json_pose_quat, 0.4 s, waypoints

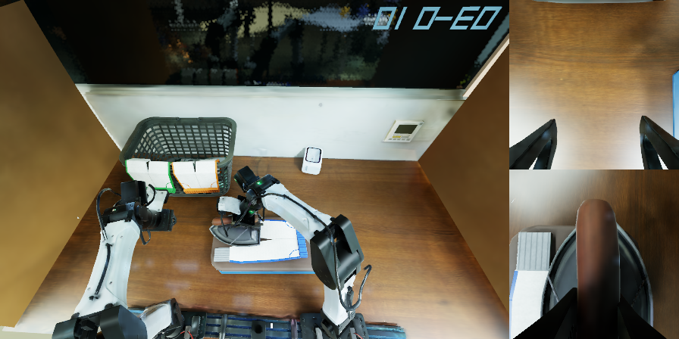R 295 67 151, -4 50 -87, 100 2 -4, 29. L 281 307 184, 42 0 -91, -1 -100 0, 67. Camera -63 -19 862, 65 2 -76, 1 -100 -2
{"right": {"position": [0.295, 0.067, 0.151], "rotation": [0.197, -0.680, -0.686, -0.168], "gripper": 0.029}, "left": {"position": [0.281, 0.307, 0.184], "rotation": [0.001, -0.976, 0.004, -0.216], "gripper": 0.067}}

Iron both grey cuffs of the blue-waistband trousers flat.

{"right": {"position": [0.306, 0.099, 0.141], "rotation": [0.180, -0.684, -0.688, -0.165], "gripper": 0.000}}
